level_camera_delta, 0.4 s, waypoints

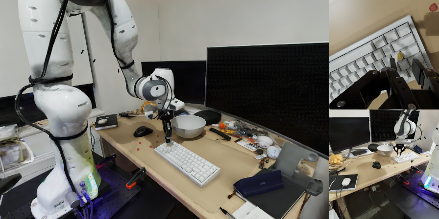R -2 426 745, 1 100 0, -17 0 99, 31. Camera 503, -1 34 94, 100 4 0

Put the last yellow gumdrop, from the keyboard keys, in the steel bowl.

R500532501500501501501
